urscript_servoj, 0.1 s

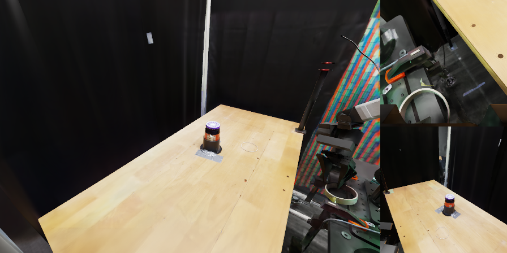R joints -30 79 33 -63 -38 -97, 131 5 16, 8 66 -75, 88 -39 -25, 39. Camera 274 648 467, 56 -67 -49, -76 -65 1
servoj([-0.5155, 1.3795, 0.5757, -1.1015, -0.6581, -1.6921])
rq_move(120)

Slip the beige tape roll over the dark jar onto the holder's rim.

servoj([-0.4940, 1.3875, 0.5551, -1.0280, -0.6912, -1.6630])
rq_move(116)
